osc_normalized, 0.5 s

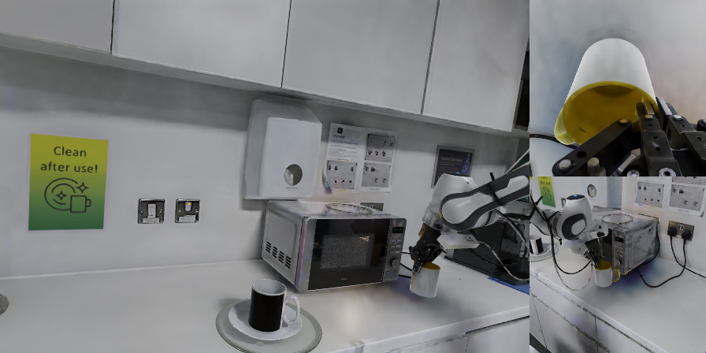R 526 -21 114, 25 -4 -97, 14 99 0, 8. Camera -121 975 474, 86 -50 -10, -49 -87 11

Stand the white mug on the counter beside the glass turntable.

[-0.023, 0.456, -0.006, -0.004, -0.006, 0.162, 1.00]
